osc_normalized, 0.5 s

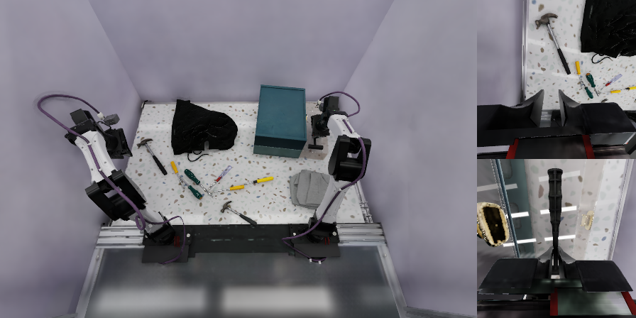R 463 -376 69, 46 -5 -89, -11 -99 -1, 11. L 289 469 195, 43 -3 -90, 19 -97 12, 30. Camera -173 12 964, 49 0 -87, -1 -100 0

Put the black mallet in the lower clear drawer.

[-0.003, 0.001, -0.104, -0.002, -0.005, -0.005, 1.00, 0.000, 0.000, 0.000, 0.000, 0.000, 0.000, 0.30]
